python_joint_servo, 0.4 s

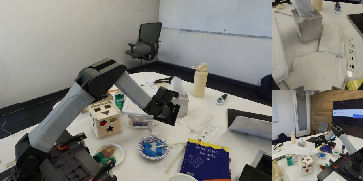R joints -11 142 91 14 -18 -13, 591 -73 123, 80 15 -57, 19 -98 1, 59. Camera -23 -464 656, 64 63 -45, 70 -72 -2
arm.servo_j([-0.193, 2.483, 1.591, 0.247, -0.306, -0.234])
arm.gripper.move(0.059)

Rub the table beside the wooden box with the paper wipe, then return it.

arm.servo_j([-0.205, 2.607, 1.686, 0.239, -0.346, -0.258])
arm.gripper.move(0.057)
